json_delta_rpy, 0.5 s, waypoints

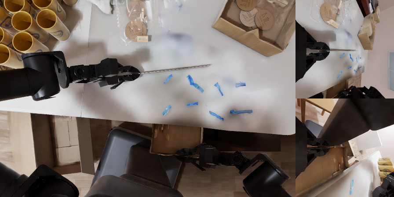R 132 -95 -35, -33 73 -60, 94 22 -25, 3. L 373 174 32, 35 -71 -61, -90 -44 0, 3. Camera 265 124 851, 5 -3 -100, 33 -94 4

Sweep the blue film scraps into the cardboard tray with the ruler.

{"right": {"position": {"x": 0.0, "y": 0.1, "z": 0.0}, "rotation": {"roll": 0.1, "pitch": -0.1, "yaw": 0.0}, "grip": 0.00}, "left": {"position": {"x": 0.5, "y": 1.1, "z": -6.9}, "rotation": {"roll": 0.3, "pitch": 0.3, "yaw": 0.3}, "grip": 0.00}}
